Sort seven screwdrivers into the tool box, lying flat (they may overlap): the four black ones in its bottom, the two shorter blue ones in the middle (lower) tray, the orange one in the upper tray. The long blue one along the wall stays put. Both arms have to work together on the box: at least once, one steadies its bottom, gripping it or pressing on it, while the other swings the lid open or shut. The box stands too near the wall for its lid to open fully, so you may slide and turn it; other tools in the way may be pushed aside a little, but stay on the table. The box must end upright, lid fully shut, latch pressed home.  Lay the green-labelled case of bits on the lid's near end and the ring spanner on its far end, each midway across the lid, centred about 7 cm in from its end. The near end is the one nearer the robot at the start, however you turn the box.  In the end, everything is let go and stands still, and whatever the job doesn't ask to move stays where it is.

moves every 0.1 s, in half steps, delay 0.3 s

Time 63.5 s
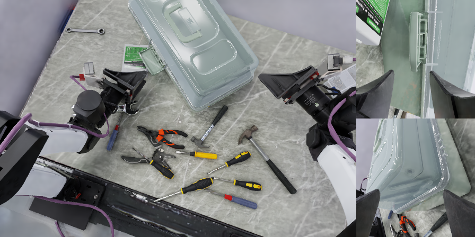C577 R562645314443515581553581523088 L476666322545522586520403514050

R500452517521498495500 L499508498
R500460513518498496500 L499506498
R500476506512500498500 L499506498
R498488501506500500500 L499506498
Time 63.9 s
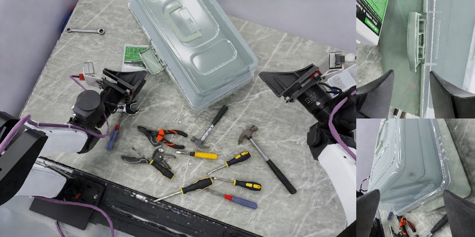C577 R562643316443513581554580525088 L476666322545522587520403514050

R499496498 L499506498
L499506498
R499504496 L499506498
R499506496 L499506498
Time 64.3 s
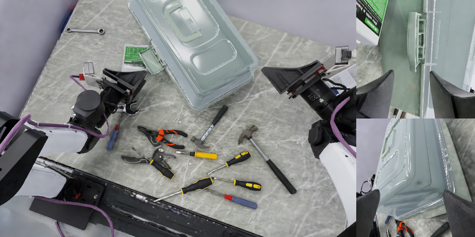C577 R562639317443508582556577531088 L476666322545522587520403514050

R499506496 L499506498
R499506496 L499506498
R499506496 L500506500
R499506496 L500506500
R499506496 L500504500
R499506496
R499506496
R499506496
R499506498
hold
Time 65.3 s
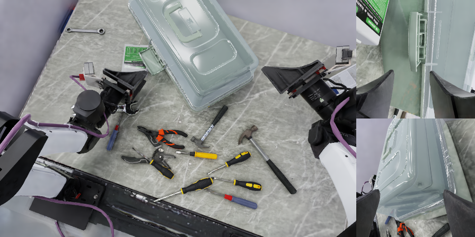C577 R562638317443508582555577531088 L476666322545522586520403514050

hold
hold
hold
hold
hold
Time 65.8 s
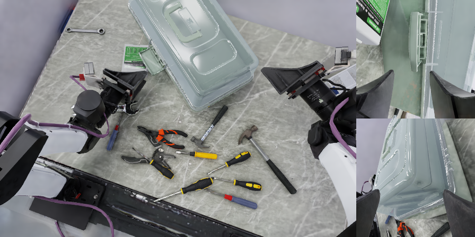C577 R562639317443508582555577531088 L476667322545522586520403515050

R485500522 L512502521
R469498545 L522506543
R456498568 L531508563
R458494580 L533506565
R477494567502506499500 L524500544
R488494557502508499500 L512498523
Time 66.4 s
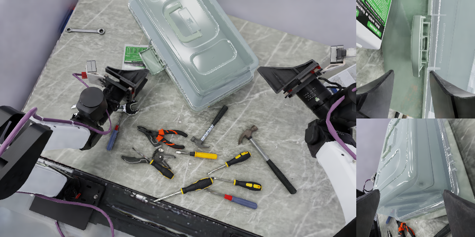C577 R558639319441509581555578531088 L477668325545523586521403515050

R495490551502508499500 L503496509
R493488551502508499500 L501496504
R489490548502506499500 L501494504
R491492541 L501494504
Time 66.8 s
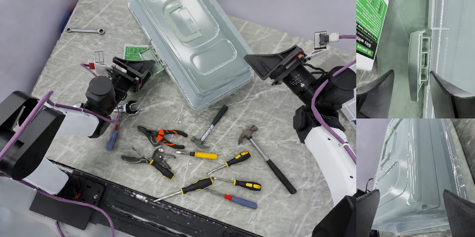C577 R552640326441509580555578531088 L481669332545523586521403515050

R499494532 L501494504
R499494528 L503494503502502499460
R497492522 L503494503502502499460
R492490524 L501496502502502499461
